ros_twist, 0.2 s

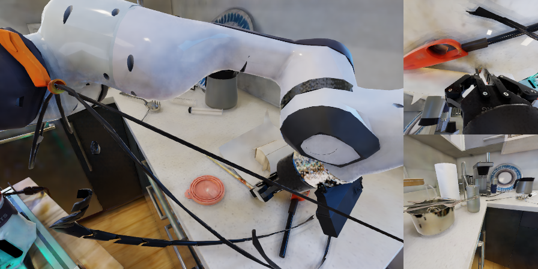R 422 -531 17, 13 52 -84, -97 25 1, 22. Camera 71 -605 410, 68 47 -56, 56 -83 -2

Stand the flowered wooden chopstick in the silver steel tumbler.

twist: {linear: {x: 0.002, y: -0.001, z: -0.001}, angular: {x: 0.00, y: 0.00, z: 0.00}}
gripper: {position: 0.022}
